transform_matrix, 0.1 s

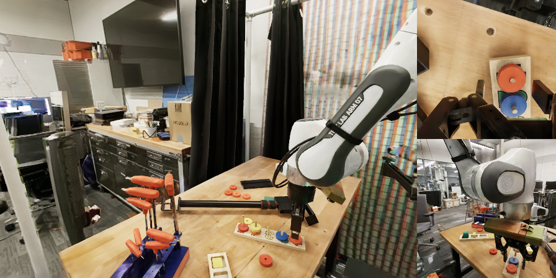R 331 -108 46, 1 -1 -100, -30 96 -1, 55. Camera 135 456 475, 69 -68 -24, -71 -70 -3
matrix: -0.955 -0.295 0.009 0.331 -0.295 0.955 -0.006 -0.108 -0.007 -0.008 -1.000 0.046; gripper: 0.055

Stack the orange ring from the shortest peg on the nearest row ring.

matrix: -0.958 -0.288 0.000 0.329 -0.288 0.958 0.002 -0.106 -0.001 0.002 -1.000 0.022
